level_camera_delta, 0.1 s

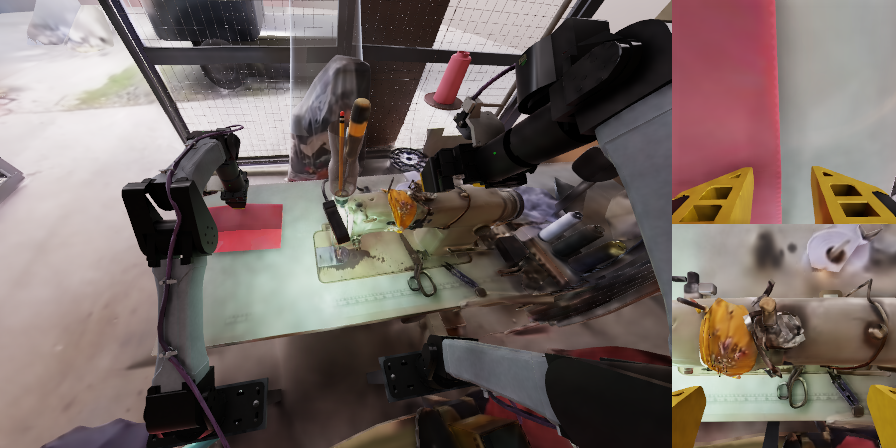R 236 257 303, -8 88 48, 99 0 16, 93. L -293 525 487, -10 98 16, -11 -17 98, 30. Camera 561, 4 80 60, 100 -5 0

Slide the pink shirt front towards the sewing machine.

L501509500499500500499
